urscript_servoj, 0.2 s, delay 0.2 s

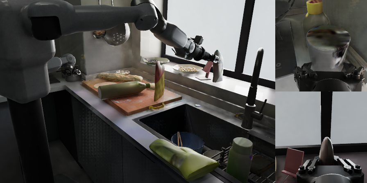R joints 33 49 -107 43 133 4 15, 848 -578 245, 85 -36 -39, -39 -92 1, 31. L joints 40 -68 -15 -77 -55 22 -64, 618 446 41, 54 61 -57, 75 -66 0, 89. Camera -490 -921 553, 77 53 -35, 56 -83 0
servoj([0.5803, 0.8563, -1.8718, 0.7545, 2.3183, 0.0770, 0.2669]) # right
rq_move(166) # right
servoj([0.7000, -1.1825, -0.2678, -1.3500, -0.9662, 0.3862, -1.1190]) # left
rq_move(0) # left

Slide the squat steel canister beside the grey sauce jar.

servoj([0.5820, 0.8620, -1.8666, 0.7465, 2.3193, 0.0824, 0.2659]) # right
rq_move(255) # right
servoj([0.7484, -1.1975, -0.2647, -1.4319, -0.9654, 0.3879, -1.1712]) # left
